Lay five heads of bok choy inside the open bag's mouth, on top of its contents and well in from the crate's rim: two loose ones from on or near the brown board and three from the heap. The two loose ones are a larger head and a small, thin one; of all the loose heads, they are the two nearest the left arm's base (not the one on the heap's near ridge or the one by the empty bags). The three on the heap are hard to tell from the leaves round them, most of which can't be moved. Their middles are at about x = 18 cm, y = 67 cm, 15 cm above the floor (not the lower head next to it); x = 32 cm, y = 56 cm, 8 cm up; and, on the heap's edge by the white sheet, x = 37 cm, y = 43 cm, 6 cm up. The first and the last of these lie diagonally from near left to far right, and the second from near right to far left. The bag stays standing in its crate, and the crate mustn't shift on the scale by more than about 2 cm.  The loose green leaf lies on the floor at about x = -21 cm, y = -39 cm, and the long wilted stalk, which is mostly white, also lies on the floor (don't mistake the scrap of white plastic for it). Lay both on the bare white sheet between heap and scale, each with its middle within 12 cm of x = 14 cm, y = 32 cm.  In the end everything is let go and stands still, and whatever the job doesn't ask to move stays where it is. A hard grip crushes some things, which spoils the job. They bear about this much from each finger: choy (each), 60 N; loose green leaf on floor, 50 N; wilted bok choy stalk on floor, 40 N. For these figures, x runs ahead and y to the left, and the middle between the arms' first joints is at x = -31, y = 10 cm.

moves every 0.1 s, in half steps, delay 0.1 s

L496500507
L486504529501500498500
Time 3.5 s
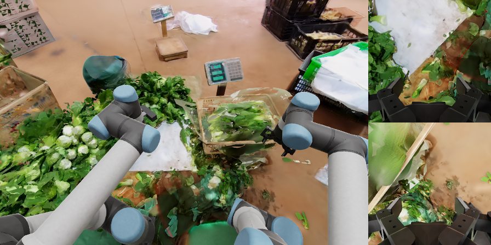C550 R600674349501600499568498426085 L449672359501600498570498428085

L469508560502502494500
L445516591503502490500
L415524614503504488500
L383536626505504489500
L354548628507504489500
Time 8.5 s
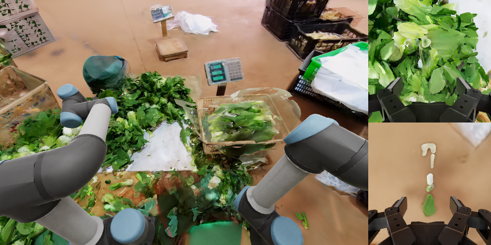C550 R669734372500600500487499401066 L382694403514598513564500424085

R520526495
R520526495
R514530495
R509532498
R502528499
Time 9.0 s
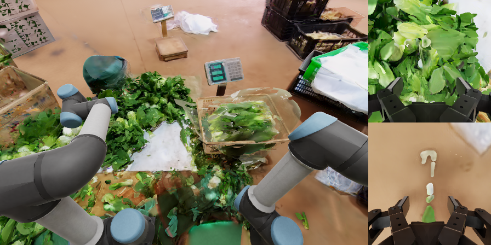C550 R672740371500600500487500401062 L382694403514598513564500424085

R501524498
R501522496
R501518496
R501514498
R499508498500500500460
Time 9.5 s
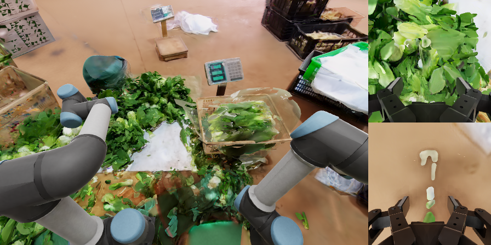C550 R672744371500600500487500401062 L382694403514598513564500424085

R501506498500500500460
R499504498500500500460
R501502498500500500460
R501502498500500500468
R501500498500500500472
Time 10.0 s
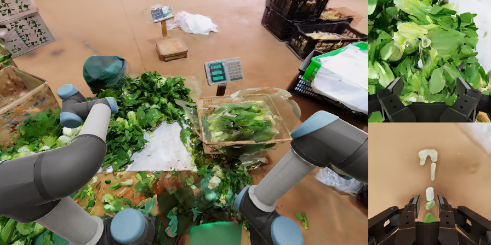C550 R672745371500600500487500401028 L382694403514598513564500424085

R501500498500500500472
R501500498500500500472
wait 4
R500488500
R500476500
R500466500
R502464501
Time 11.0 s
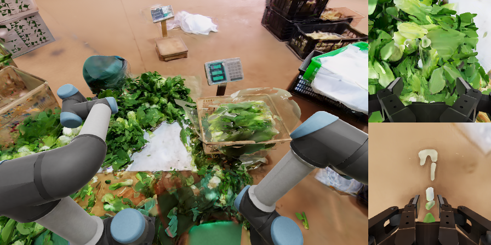C550 R672743371500600500488499401028 L382694403514598513564500424085

R503464503
R503462503
R503466503
R503478503
R503490503
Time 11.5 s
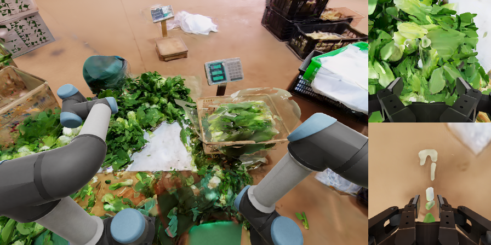C550 R672736371500600499487499401028 L382694403514598513564500424085

R503494503
R503494503
R503496503
R503496503
R501496502
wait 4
R499488498
R495456488500496500490
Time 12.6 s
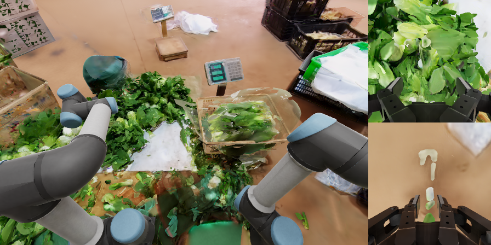C550 R672735371500600500487500401028 L382694403514598513564500424085

R488412476500490500490
R477370461500486500490
R463342446500484500490
R446326432500482500490
R431326419500482500490
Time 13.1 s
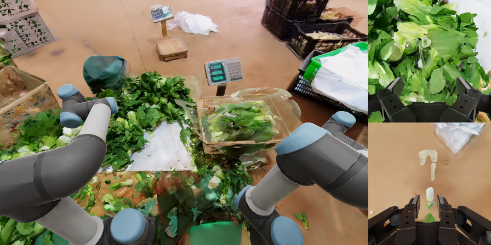C550 R667711363500600499496499400028 L382694403514598513564500424085

R418336412500482500490
R412356412500482500490
R414382421500484500490
R426414437500488500490
R451448458500492500490
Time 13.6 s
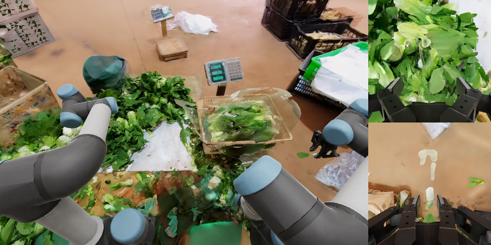C550 R648677344499600499510499401028 L382694403514598513564500424085

R479478480
R497494495
hold
hold
hold
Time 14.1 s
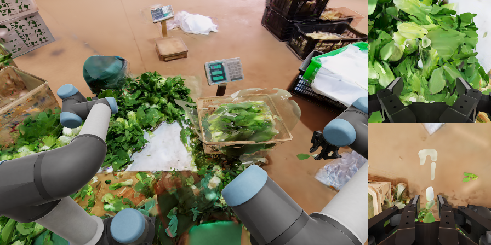C550 R644672341500600500513500401028 L382694403514598513564500424085

R497500505
R485490519500494500490
R465476538500488500490
R441460559500478500490
R418450575500474500490
R395440583500468500490
R371432585500464500490
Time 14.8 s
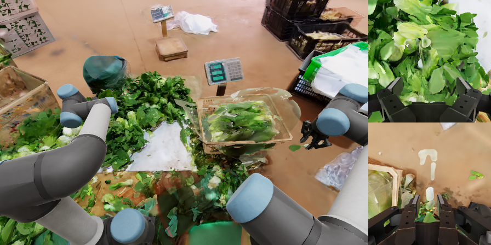C550 R632665352500600500526500403028 L382694403514598513564500424085

R349426584500458500490
R329424574500456500490
R314422562500456500490
R303424540500456500490
R299426523500456500490
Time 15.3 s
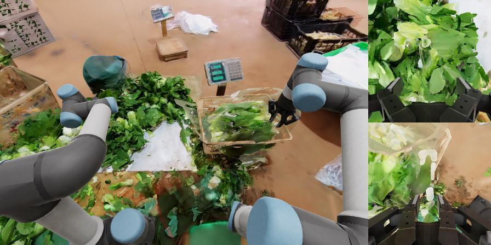C550 R595647368500600500556500417028 L382694403514598513564500424085

R302432503500458500490
R313436487500462500490
R327442472500464500490
R350450464500468500490
R377462463498474499490
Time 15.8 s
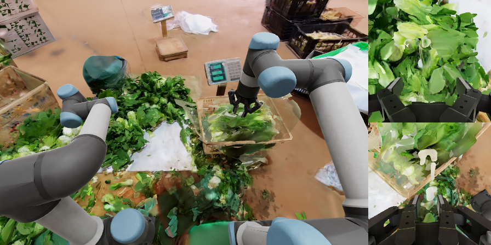C550 R553632367500600501579500438028 L382694403514598513564500424085

R409474467498480499490
R444484479498488499490
R476494489
R492500498
hold
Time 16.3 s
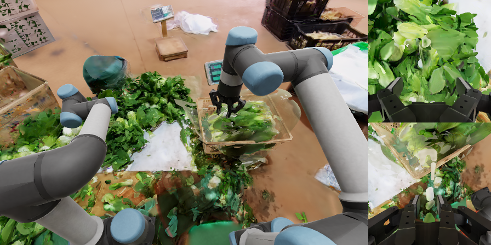C550 R538627362500600500585500448028 L382694403514598513564500424085

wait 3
R490510514500498500490
R464538548500492500490
R425580594500486500490
R382628630500478500490
R343676644500472500490
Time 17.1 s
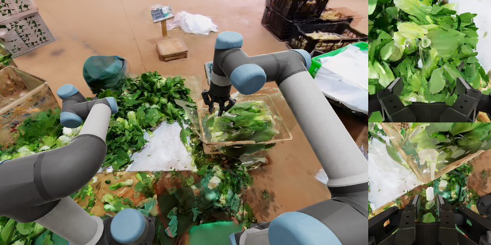C550 R529636372500600500588500453028 L382694403514598513564500424085

R309722639500468500490
R370656583500478500490
R361678562498478499490
R342714547498474499490
R360692537498478499490
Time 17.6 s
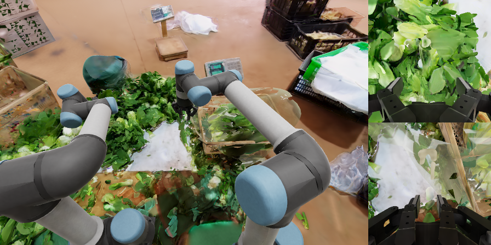C550 R495676396500600500596500471028 L382694403514598513564500424085

R372688513500480500490
R371702494500478500490
R389678491500482500490
R413650479500484500490
R430628475500488500490
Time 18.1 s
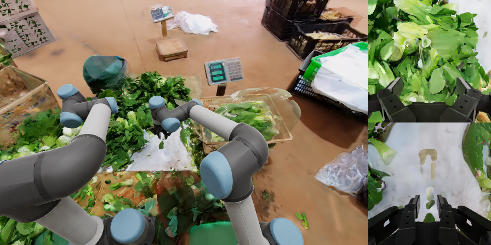C550 R465719398500600500599500487028 L382694403514598513564500424085

R431630473500486500490
R471558486500494500490
R493516494
R501504498
R501504498
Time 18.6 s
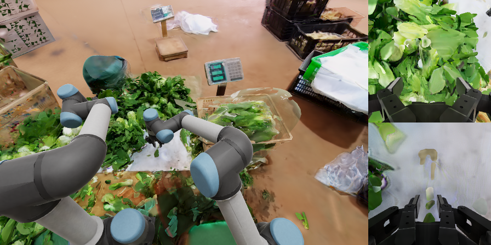C550 R456736395500600500600500493028 L382694403514598513564500424085

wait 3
R501514498
R501526498
R501530498
R500526500
R500520500
R500516500
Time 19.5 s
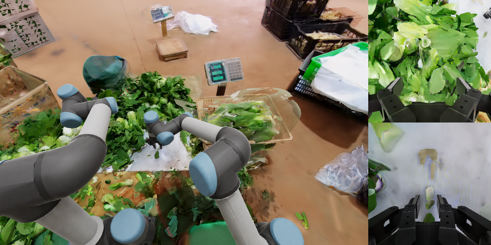C550 R456741395500600500600500493028 L382694403514598513564500424085

R501512498
R501508498500500500522
R501506498500500500522
R501504498498500499522
R501502498498500499516
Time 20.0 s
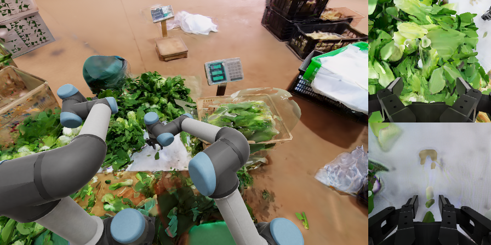C550 R456743395500600500600500493040 L382694403514598513564500424085

hold
hold
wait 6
R501488502
R501476502
R499466502
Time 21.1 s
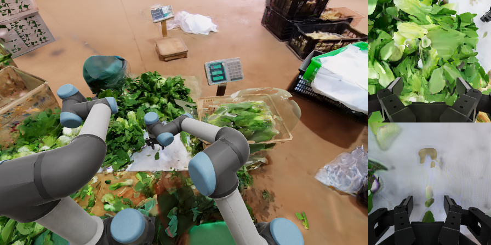C550 R456742395500600499600500493050 L382694403514598513564500424085

R499462502
R499466502
R499464502502500501535
R497462503502500501535
R497464503502500501534
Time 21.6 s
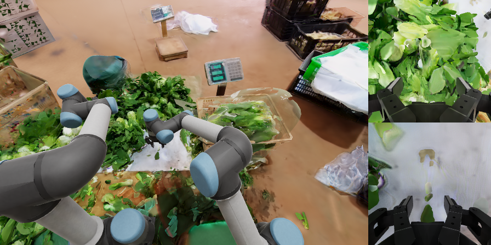C550 R456737394501600499600499493057 L382694403514598513564500424085

R497476503502500501522
R498486501502500501510
R498490501
R498490501
R498490501
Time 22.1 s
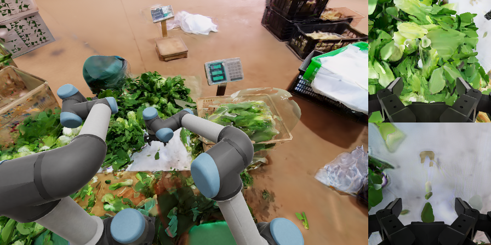C550 R456734395501600499600499493085 L382694403514598513564500424085

R498494501
hold
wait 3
R510486503500504500500
R536450512500514500500
R578398519500530500500
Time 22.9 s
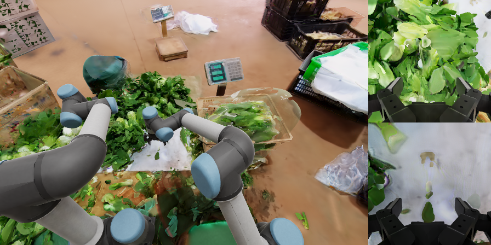C550 R457731395501600500600499492085 L382694403514598513564500424085

R622350523500548500500
R662314513500562500500
R695292492500572500500
R717284463500580500500
R643364468500554500500
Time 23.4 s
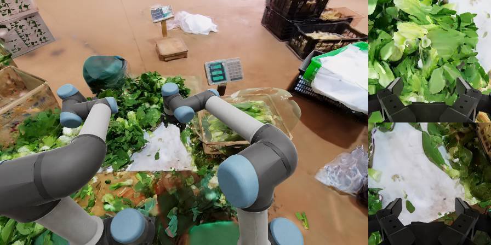C550 R489693397500600501587500451085 L382694403514598513564500424085

R647370446499556498500
R663364418499564498500
R715324371501588498500
R691352353500586500500
R662384345500580500500
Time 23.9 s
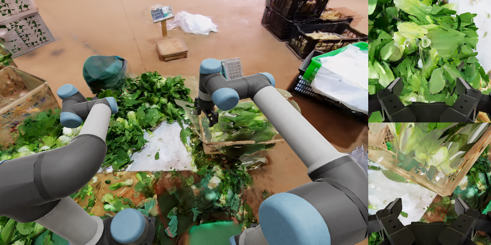C550 R528657378501600501549500413085 L382694403514598513564500424085

R630414347498570499500
R599442365500558500500
R570464395498544499500
R541484432498528499500
R518498472498512499500
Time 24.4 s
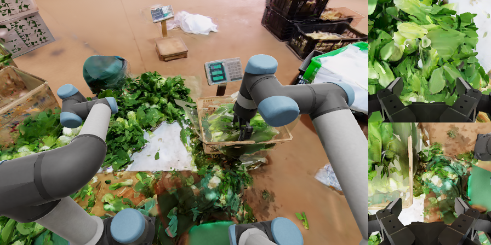C550 R553639348502600501503501400085 L382694403514598513564500424085

R504504493
R502508501
R502506501
R502506501
R502506501
R500504500
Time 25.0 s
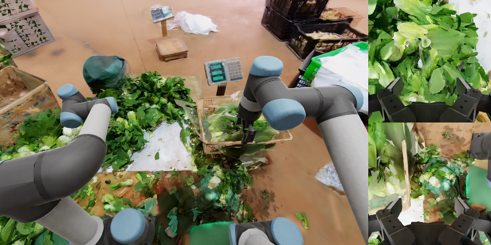C550 R554639346502600501500501400085 L382694403514598513564500424085

hold
hold
R505504503500502500500
R518512509500506500500
R538524519500512500500
R561538527500518500500
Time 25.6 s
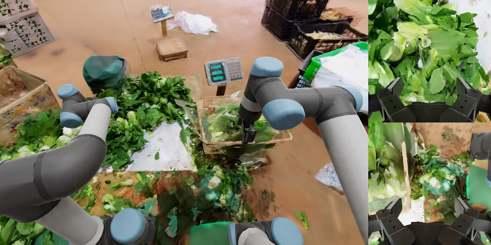C550 R556641347502600500498500400085 L382694403514598513564500424085

R583550531501524498500
R603562532501530498500
R621572526501534498500
R636584518501538498500
R650592505501542498500
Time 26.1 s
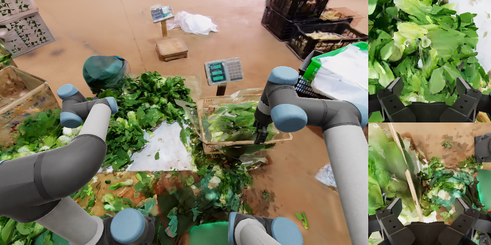C550 R578654354503600500476500403085 L382694403514598513564500424085

R658598491499544498500
R665604472499548498500
R662608452499548498500
R657612433501552498500
R645614415499552498500
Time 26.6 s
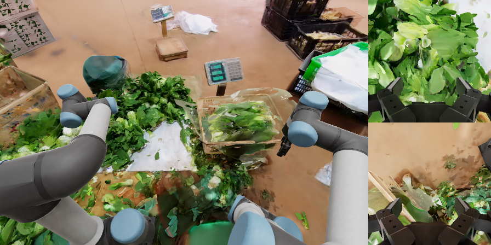C550 R614677349504600498443500418085 L382694403514598513564500424085

R633616399499552498500
R613612388499550498500
R594608380498550499500
R575604377498550499500
R556600378496548499500
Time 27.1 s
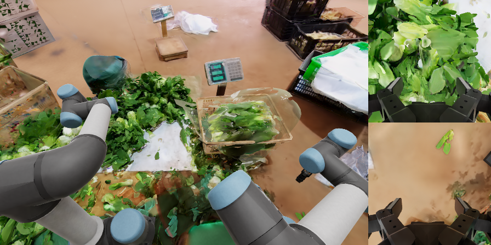C550 R641703325503600495415500447085 L382694403514598513564500424085

R538594384499544498500
R523586392498540499500
R509578405498536499500
R501568419498532499500
R495556432498528499500
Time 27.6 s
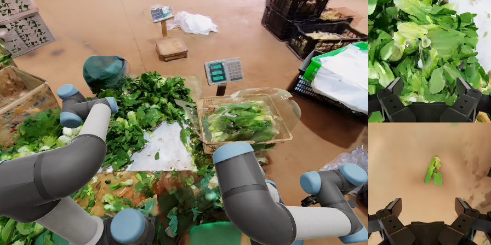C550 R648723300502600492403500478085 L382694403514598513564500424085

R494544447498524499500
R491532462498518499500
R494520478500510500500
R498508491
hold
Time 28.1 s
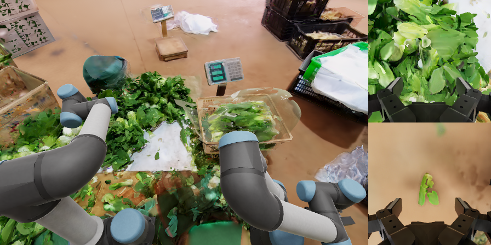C550 R646731290500600491400500492085 L382694403514598513564500424085

hold
hold
hold
R501512498500498500487
R501524498500496500487
R499534498500496500488
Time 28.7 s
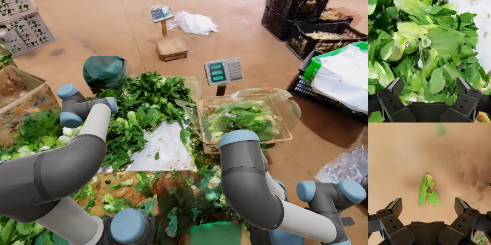C550 R647732290501600492400500492078 L382694403514598513564500424085

R501534498
R499534498500496500500
R500522500
R498522499
R501524498
